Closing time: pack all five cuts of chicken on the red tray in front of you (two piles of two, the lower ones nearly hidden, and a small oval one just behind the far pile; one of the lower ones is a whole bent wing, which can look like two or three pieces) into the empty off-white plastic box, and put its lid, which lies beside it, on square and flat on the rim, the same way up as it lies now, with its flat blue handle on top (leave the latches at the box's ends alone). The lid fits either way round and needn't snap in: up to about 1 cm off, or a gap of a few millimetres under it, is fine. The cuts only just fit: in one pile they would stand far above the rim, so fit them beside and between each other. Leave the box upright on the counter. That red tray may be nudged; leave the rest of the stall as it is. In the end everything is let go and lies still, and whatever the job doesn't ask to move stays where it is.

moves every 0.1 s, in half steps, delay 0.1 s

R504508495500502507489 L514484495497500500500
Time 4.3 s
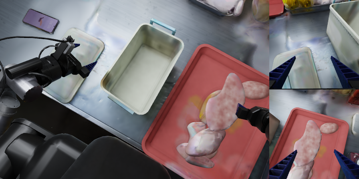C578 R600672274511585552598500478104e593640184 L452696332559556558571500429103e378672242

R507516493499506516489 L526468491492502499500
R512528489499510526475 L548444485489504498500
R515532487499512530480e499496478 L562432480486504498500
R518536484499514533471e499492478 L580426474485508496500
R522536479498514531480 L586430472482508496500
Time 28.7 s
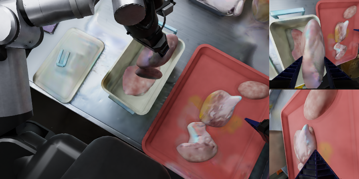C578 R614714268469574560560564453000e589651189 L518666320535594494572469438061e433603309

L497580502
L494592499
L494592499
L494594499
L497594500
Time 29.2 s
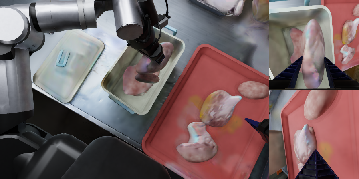C578 R614714268469574560560564453000e589651189 L518688321535593494572469438061e432612311

L496582498
L494570499
L496554501
L496544501
L497534500
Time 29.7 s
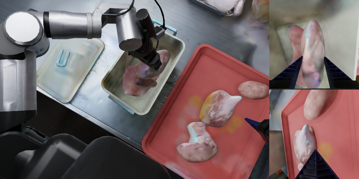C578 R614714268469574560560564453000e589651189 L517704321535593494572469438061e433619312

L497530500
L496518501
L496510501
L494508499
L494508499
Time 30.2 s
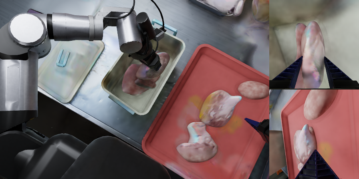C578 R614714268469574560560564453000e589651189 L518707321535593494572469438061e434621313

L494506499
L494506499
L496506498
L497506500
L497504500
L497504500
L497502500
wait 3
L498500501500500500514
L500500500500500500514
L500500500500500500511
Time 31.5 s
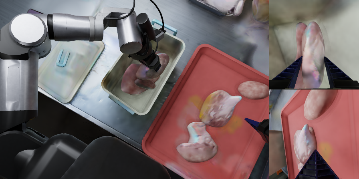C578 R614714268469574560560564453000e589651189 L517708321534594494573470438072e434621313

L506496501
L500482500
L494468502
L488450504
L485442503
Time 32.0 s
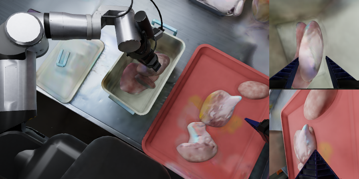C578 R614714268469574560560564453000e589651189 L515703321534594494573469439073e431618312

L479422505
L472406505
L476412508
L480428507
L494450499
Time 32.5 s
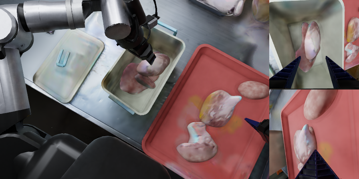C578 R614714268469574560560564453000e589651189 L508684322534594493573469438073e425610311

L508462497500498497500
L528474485499496496500
L542478480498496494500
L569476465497494490500
L588472458497490485500
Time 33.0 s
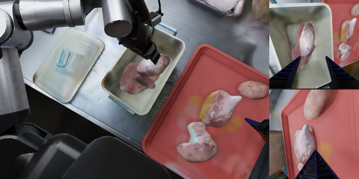C578 R614714268469574560560564453000e589651189 L514678318537593493574466442073e427607310

L601476449496492484500
L605484447494490485500
L604494450494490485505
L603500451496490484505
L597524453497490485505
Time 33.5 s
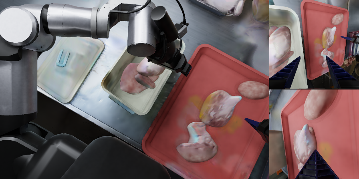C578 R614714268469574560560564453000e589651189 L543675304552585493573452452077e443609309

L594540452495490486500
L584560456495490489500
L581570462495492489500
L570582464496492491500
L565588470496492491500
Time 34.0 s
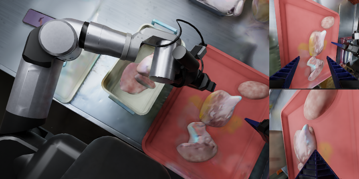C578 R614714268469574560560564453000e589651189 L566689292562578495571441461079e459617305

L558592471497494492500
L554592476497492492500
L542572482498494494500
L529554489498496497500
L516524498
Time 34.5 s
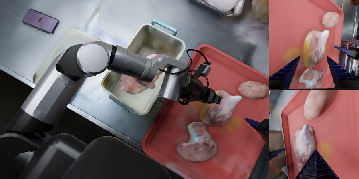C578 R614714268469574560560564453000e589651189 L578709285567574495569436465079e470629299

L504508502
L502500503
L501500502
hold
hold
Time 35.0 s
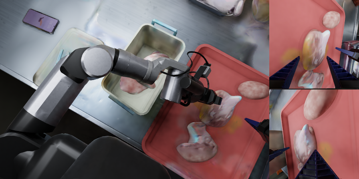C578 R614714268469574560560564453000e589651189 L579710285567574496569436466079e472632298

R495510504 L503508500
R492522506 L506518498
R489528505 L505524496
R490528503 L506524498
R491522501 L504518499
R491520504500502500500 L504518499
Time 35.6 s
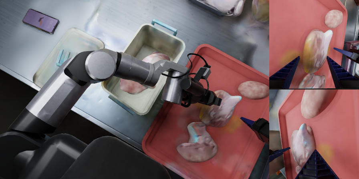C578 R612720269468574560560564453000e588654189 L580715285567574496569436466079e473635296

R489524505 L506520498
R488528504 L506524498
R488528504 L506524498
R492518503 L504516499
R490516503 L509510496
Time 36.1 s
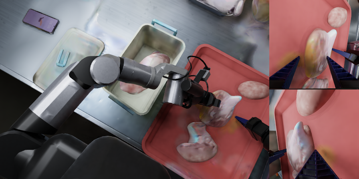C578 R609726270469574560560564452000e587657189 L581720284567574496569436466079e475639293

R486516508 L517506493
R481512508 L517504490
R483504507 L514500495
R486502505 L510494497499500498500
R488500504 L509488496
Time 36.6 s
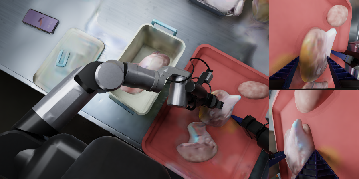C578 R606728272469574560560564452000e586658188 L585721283567574495568436466080e477641291

R492500503 L509482496496500495500
R494500502 L510476493497500492500
R494500502 L511472492497500492500
R494500502 L510476490498502494500
R494500502 L513476491497502492500
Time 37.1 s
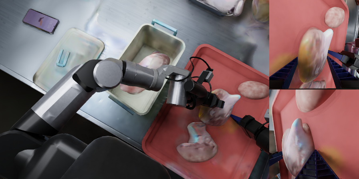C578 R605728272470574560560564452000e586659188 L585719283569573495567434467081e477640292

R494500502 L515474489497502492500
R494500502 L513476488497502492500
R491500501 L515476487495502494500
R491500501 L515476487495502494500
R491500501 L515476487496500491500
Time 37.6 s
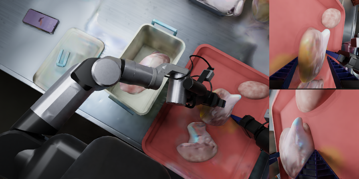C578 R605728272470574560560563452000e586659187 L586716283571571494565432467082e476640293

R490500503 L514478485497500492500
R490500503 L514482482496502495487
R488500504 L516482481497502492487
R488500504 L519480479497502492490
R486500505 L520482476495504494500
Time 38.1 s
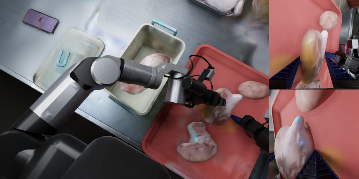C578 R605728272470574560560563452000e586659187 L587715283573568494563429469072e475640293

R489500505 L517484486496502495500
R489500505 L516484488496500495500
R488500504 L515486487498500494500
R488500504 L515486487498500494500
R491500504 L509490489
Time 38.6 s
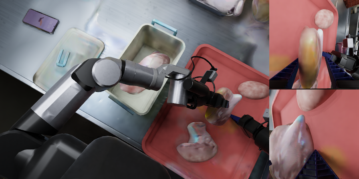C578 R604728273470574560560564452000e585659187 L590713281575566492561427470070e476640292

R495500504 L507492493
R495500504 L506492495
R495500504 L505492494
R496500501 L505492494
R496500501 L504492495
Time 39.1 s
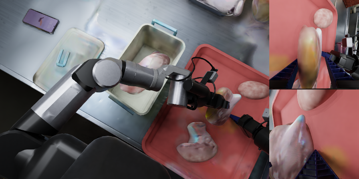C578 R603728273469574560560564452000e585659187 L590712280575565492561426470070e476640292

L503496498
L503496498
hold
hold
hold
L504508499500500500481
